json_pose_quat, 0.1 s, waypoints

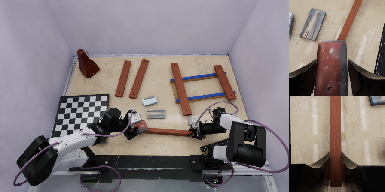R 149 -214 30, 9 82 -56, 100 -9 1, 20. L 171 60 80, 28 -82 -51, -95 -32 1, 62. Camera -159 -1 963, 51 2 -86, 0 -100 -3
{"right": {"position": [0.149, -0.214, 0.030], "rotation": [0.312, -0.651, -0.596, -0.351], "gripper": 0.020}, "left": {"position": [0.171, 0.060, 0.080], "rotation": [0.291, 0.707, -0.504, 0.402], "gripper": 0.062}}

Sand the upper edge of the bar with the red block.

{"right": {"position": [0.148, -0.214, 0.029], "rotation": [0.309, -0.652, -0.598, -0.350], "gripper": 0.000}, "left": {"position": [0.175, 0.060, 0.083], "rotation": [0.287, 0.705, -0.495, 0.418], "gripper": 0.022}}
